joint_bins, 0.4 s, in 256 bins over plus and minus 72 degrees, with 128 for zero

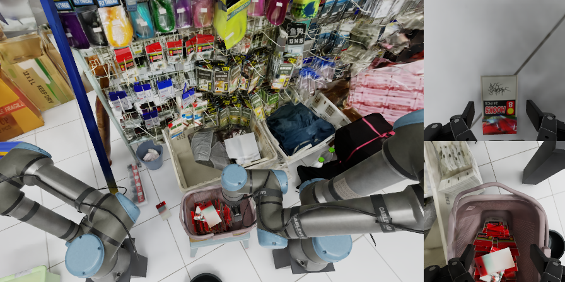R joints -6 -78 -139 -57 88 167, 173 -103 470, 2 -11 -99, -99 -13 -1, 88. L joints -29 -171 -127 27 91 -3, 276 604 17, 0 -1 -100, 90 -44 1, 81. Camera -102 4 1380, 54 -3 -84, -6 -100 0

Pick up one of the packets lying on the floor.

128 128 128 128 128 128 255 128 127 129 128 128 128 127
